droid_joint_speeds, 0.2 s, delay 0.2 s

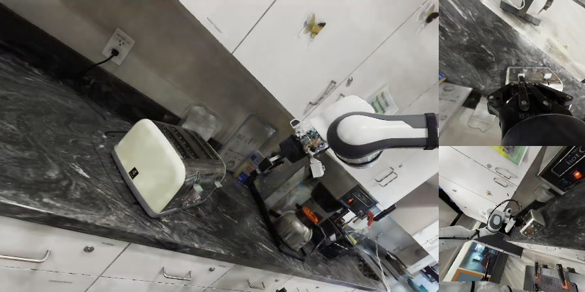R joints 9 -9 -6 -146 1 147 -17, 490 27 242, 18 3 -98, -29 96 -3, 0. Camera 177 608 413, 63 -73 -27, -44 -62 66

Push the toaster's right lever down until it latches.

[0.02, 0.17, 0.04, 0.05, 0.19, 0.18, -0.13, 1.00]
